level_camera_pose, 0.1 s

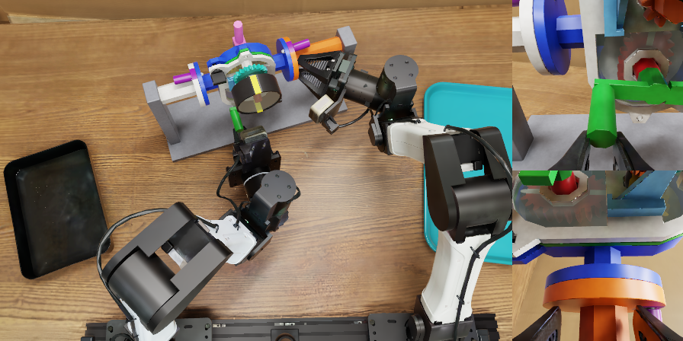R 72 722 463, -91 0 41, 0 -100 -1, 46. L -49 762 339, -33 11 94, 94 6 33, 16. Camera 908, -2 94 33, 100 2 0
R518681366409500541500400499046 L488691335467511594594506533016

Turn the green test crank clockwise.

R517680365408499539500400498045 L492681337470508595595499531015
